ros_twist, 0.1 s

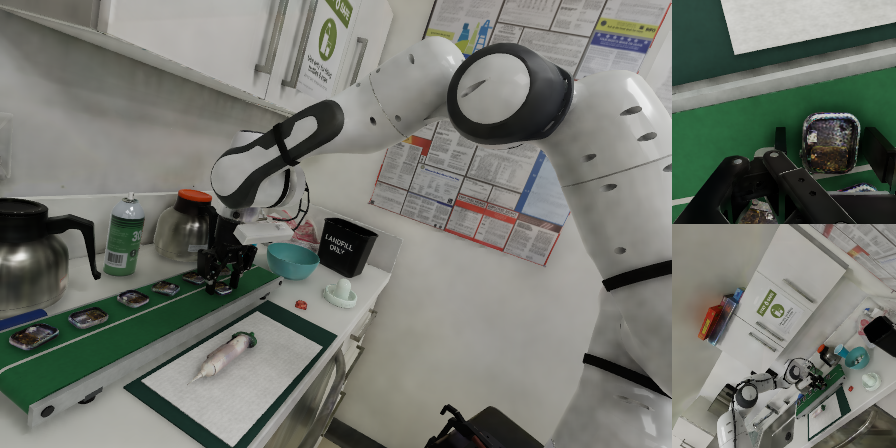R 649 201 57, -2 -2 -100, -25 97 -1, 59. Camera 35 532 432, 69 -69 -23, -63 -72 29

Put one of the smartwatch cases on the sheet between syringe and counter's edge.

twist: {linear: {x: 0.001, y: -0.005, z: -0.005}, angular: {x: 0.00, y: 0.02, z: -0.05}}
gripper: {position: 0.019}
